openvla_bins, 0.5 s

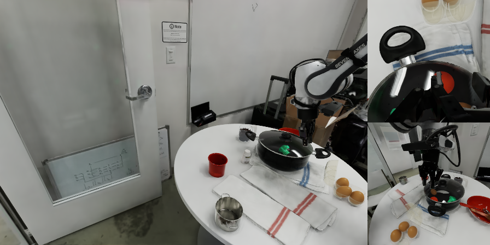R 549 90 794, 17 96 23, -76 28 -58, 41. Camera 612, 1 -89 -46

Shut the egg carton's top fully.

141 148 109 116 128 117 92
